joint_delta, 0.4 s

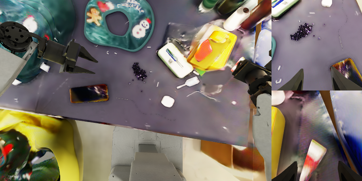R joints 17 -24 4 113 -53 -36 -48, 483 -358 50, 64 -30 -70, -43 -90 0, 56. L joints 10 55 -27 -98 14 1 77, 451 226 123, -16 -75 -64, -98 21 0, 40. Camera 313 63 583, 12 3 -99, 2 -100 -3

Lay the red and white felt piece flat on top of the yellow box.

R483515497456539512543502 L500500500500500500500499
